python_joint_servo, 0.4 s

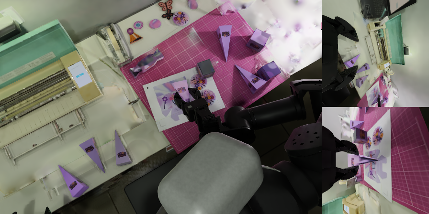R joints -26 -54 80 -123 106 8 73, 378 -173 74, 73 -8 -68, 15 99 4, 43. L joints 33 8 61 -139 0 45 -77, 259 458 240, 74 -29 -61, -37 -93 -1, 92. Camera 170 49 1140, 18 -10 -98, -50 -87 0
right.servo_j([-0.449, -0.940, 1.391, -2.146, 1.848, 0.146, 1.269])
right.gripper.move(0.043)
left.servo_j([0.585, 0.145, 1.070, -2.430, -0.002, 0.783, -1.351])
left.gripper.move(0.092)

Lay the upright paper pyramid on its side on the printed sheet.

right.servo_j([-0.425, -0.901, 1.405, -2.061, 1.872, 0.174, 1.228])
right.gripper.move(0.041)
